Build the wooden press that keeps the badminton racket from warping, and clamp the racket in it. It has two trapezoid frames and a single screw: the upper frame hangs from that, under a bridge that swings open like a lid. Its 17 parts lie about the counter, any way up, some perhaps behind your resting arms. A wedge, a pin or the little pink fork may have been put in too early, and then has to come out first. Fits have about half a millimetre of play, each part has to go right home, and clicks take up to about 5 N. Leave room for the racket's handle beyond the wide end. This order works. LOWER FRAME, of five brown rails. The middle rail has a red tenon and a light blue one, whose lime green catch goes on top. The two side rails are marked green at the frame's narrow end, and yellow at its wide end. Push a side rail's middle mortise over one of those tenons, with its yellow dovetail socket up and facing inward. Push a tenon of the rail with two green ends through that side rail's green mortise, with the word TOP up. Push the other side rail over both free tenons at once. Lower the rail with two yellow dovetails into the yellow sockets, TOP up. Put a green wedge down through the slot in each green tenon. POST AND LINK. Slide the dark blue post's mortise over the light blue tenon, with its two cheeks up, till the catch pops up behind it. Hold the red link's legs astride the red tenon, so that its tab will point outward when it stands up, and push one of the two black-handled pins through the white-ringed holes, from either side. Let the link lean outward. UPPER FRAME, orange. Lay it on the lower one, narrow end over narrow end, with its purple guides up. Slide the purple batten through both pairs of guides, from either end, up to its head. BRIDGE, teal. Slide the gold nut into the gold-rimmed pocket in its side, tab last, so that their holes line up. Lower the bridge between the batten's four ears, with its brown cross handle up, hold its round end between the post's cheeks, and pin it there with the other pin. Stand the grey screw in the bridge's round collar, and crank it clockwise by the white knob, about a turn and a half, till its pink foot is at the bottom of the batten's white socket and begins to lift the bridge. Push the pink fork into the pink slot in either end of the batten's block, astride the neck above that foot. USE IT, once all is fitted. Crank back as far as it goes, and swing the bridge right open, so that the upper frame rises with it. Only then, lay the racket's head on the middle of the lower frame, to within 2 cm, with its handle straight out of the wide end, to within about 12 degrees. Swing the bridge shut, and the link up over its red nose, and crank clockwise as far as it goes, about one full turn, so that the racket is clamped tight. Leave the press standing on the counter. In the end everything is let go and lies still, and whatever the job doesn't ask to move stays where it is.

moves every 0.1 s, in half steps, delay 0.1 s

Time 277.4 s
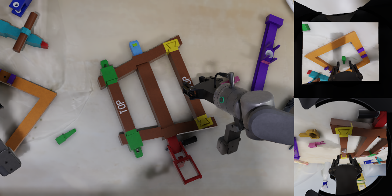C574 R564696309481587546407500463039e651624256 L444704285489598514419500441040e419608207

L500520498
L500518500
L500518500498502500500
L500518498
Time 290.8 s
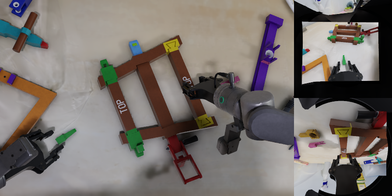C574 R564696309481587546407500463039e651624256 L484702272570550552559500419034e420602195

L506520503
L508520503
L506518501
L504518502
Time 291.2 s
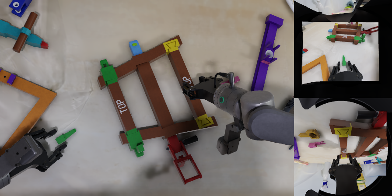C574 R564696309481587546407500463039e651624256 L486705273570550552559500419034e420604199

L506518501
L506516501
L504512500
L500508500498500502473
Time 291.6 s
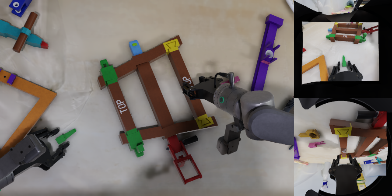C574 R564696309481587546407500463039e651624256 L487708274570550551559500419034e419606201

L500506498498500502473
L500502500500500500483
L500500500500500500493
L500500500500500500493
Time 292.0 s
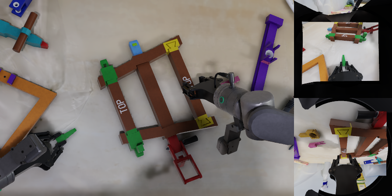C574 R564696309481587546407500463039e651624256 L487708274570550551559500419015e419606202

L500502500500500500493
hold
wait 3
L502468502504502504490
L504434504509506505490
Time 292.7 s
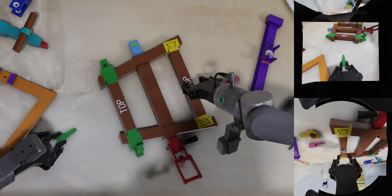C574 R564696309481587546407500463039e651624256 L487708273569551551559501419015e419606201

L508438515517514508490
L508462521521518512490
L512478521524520514490
L513482523526522515490
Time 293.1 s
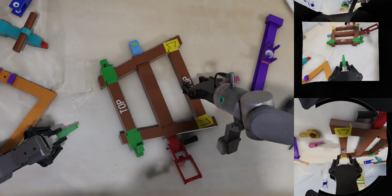C574 R564696309481587546407500463039e651624256 L488699275571550550550514414015e420603196

L513486523528524515490
L511490525528522517490
L511492525528522517490
L511490525528524515490
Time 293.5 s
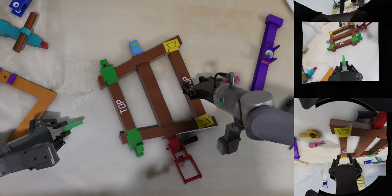C574 R564696309481587546407500463039e651624256 L490697279573550547532536412015e420604198

L509490525528524515490
L509492525528522515490
L511492525528522515490
L511492523528524515490
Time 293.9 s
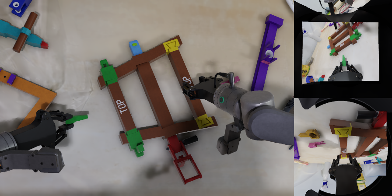C574 R564696309481587546407500463039e651624256 L493696283575549544512556418015e419606201

L511490525528524515490
L509490525528522515490
L511490525528524513490
L511492523528524513490
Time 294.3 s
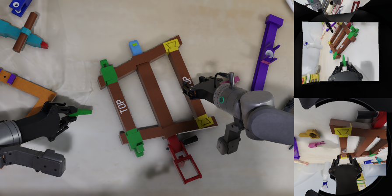C574 R564696309481587546407500463039e651624256 L495695287577550540491571430015e419608205

L509492525528524513490
L511490523528524513490
L511490525528524513490
L511490525528524513490
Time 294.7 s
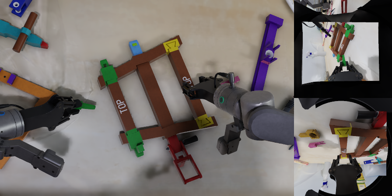C574 R564696309481587546407500463039e651624256 L497694291579550536472581448015e419610210

L509490525528524513490
L511490525528524513490
L511492525528524513490
L511490523528526513490
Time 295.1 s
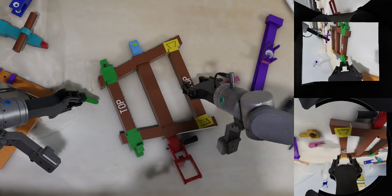C574 R564696309481587546407500463039e651624256 L499693295580551531456585471015e420611214

L509490523526526513490
L511490525526524513490
L511490525526524515490
L511490525526526515490e506516517
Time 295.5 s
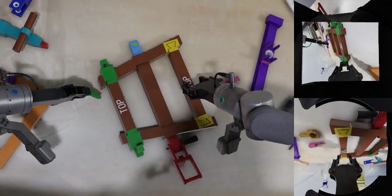C574 R564696309481587546407500463039e651624256 L501693299580555526444583496015e421613219

L511488525526526513490e506518519
L511492523526526513490
L511494523524526516490
L513490525524526516490
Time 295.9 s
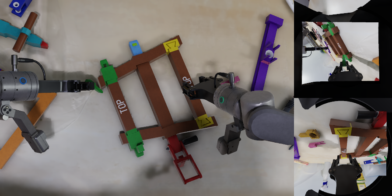C574 R564696309481587546407500463039e651624256 L502692303578560521437574522015e422615223

L513488525524526516490
L511488525524526516490
L511488525524526516490
L511488525524524518490
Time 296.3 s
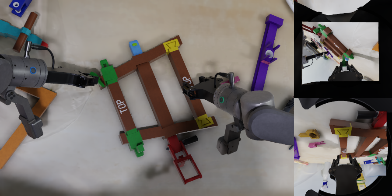C574 R564696309481587546407500463039e651624256 L504691307574566516435561546015e424616229

L513488523524524520490
L514488523522526518490
L516488520522526518490
L511490523522526520490
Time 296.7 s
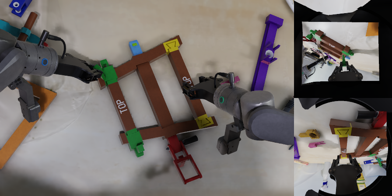C574 R564696309481587546407500463039e651624256 L506690311567573515438543566015e426615234

L512490521522526522490
L514490523522524522490
L514492519520524520490
L516492518520526520490
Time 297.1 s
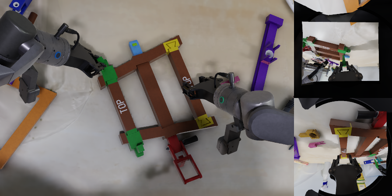C574 R564696309481587546407500463039e651624256 L507689315557581516446522582015e428614239

L514496519520524520490
L514498517518524520490
L511506509511516513490
L509510505506506503490
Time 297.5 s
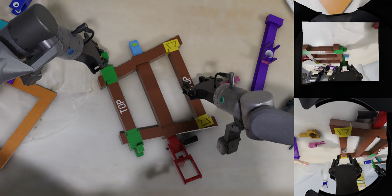C574 R564696309481587546407500463039e651624256 L509689319548586518459504591015e431612244

L502514504502502502490
L502516502502504502490
L502514502
L500516500502502502490
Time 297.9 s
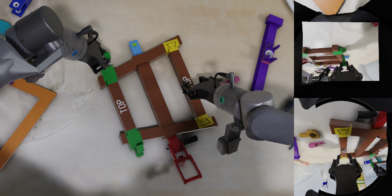C574 R564696309481587546407500463039e651624256 L510692319547586519461501592015e432613245

L500510502
L502504502
hold
hold
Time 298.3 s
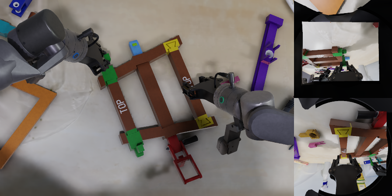C574 R564696309481587546407500463039e651624256 L510693319546587519462500592015e432613246

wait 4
L500508500496498502490
L498514500494498503490
L500512500
L502508496
L503504492
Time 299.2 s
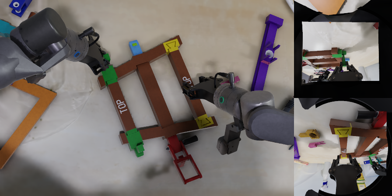C574 R564696309481587546407500463039e651624256 L510695320545588518461501592016e433614247

L503506492
L502510496
L500512498
L500514498
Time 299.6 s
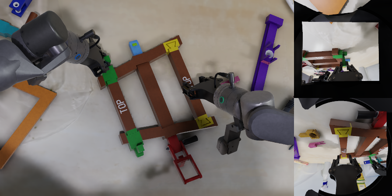C574 R564696309481587546407500463039e651624256 L510697319545587518461502592016e433614247

L500508498
L500504498
hold
hold
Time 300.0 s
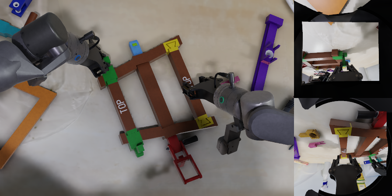C574 R564696309481587546407500463039e651624256 L510698319545587518461502592016e433615247

L500504502
L498506504
L498510502
L498512500
L498512500
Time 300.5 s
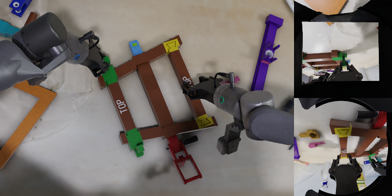C574 R564696309481587546407500463039e651624256 L510699319545587517461502592016e434615248

L500512500
L500514498
L500510498
L498508498
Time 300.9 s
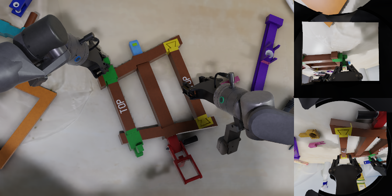C574 R564696309481587546407500463039e651624256 L510701319546587518461502592016e434616248

L498506498
L498506498
L498506498
L498506498
L498506498
L498506498
L498506498
L498506498
L498506498
L498506498
L498506498
L500504500500500502515
L500500500500500500515
L500500500500500500512
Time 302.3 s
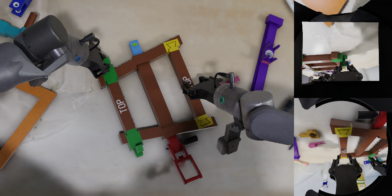C574 R564696309481587546407500463039e651624256 L511701320545587518461501592022e434616248

hold
L492472499
L485444496
L465432516502490500500
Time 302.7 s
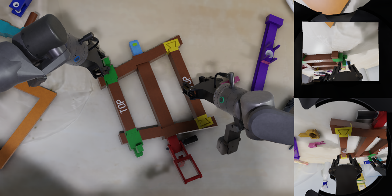C574 R564696309481587546407500463039e651624256 L510699319545588517461502592029e433615247

L451436533502484500500
L442462544502478500510
L443484552502476500510
L441498553502476500507
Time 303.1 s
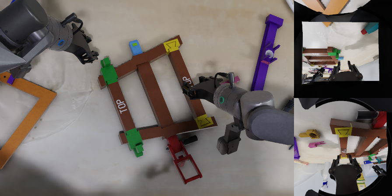C574 R564696309481587546407500463039e651624256 L500689325543587523451501587034e431611244

L459498535502484500500
L461500534500484500507
L452502543500478500507
L441502553502474500505
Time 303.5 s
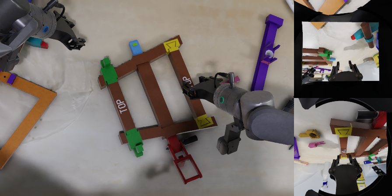C574 R564696309481587546407500463039e651624256 L491689333539587529440501580042e431612244

L463502532500484500500
L463504534500484500500
L456506543500480500500
L441508551502476502500
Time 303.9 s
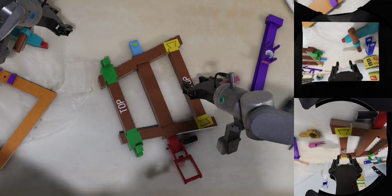C574 R564696309481587546407500463039e651624256 L482690342535587534429501571045e432613245

L463504532500484500500
L463508532500484500500
L456510543500480500500
L447512548502478500500
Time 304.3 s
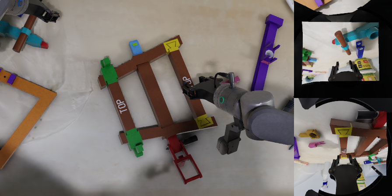C574 R564696309481587546407500463039e651624256 L473692349530587539421500561045e434614248

L463508532502484500500
L469508526500486500500
L473508527500488500500
L473506525500488500500
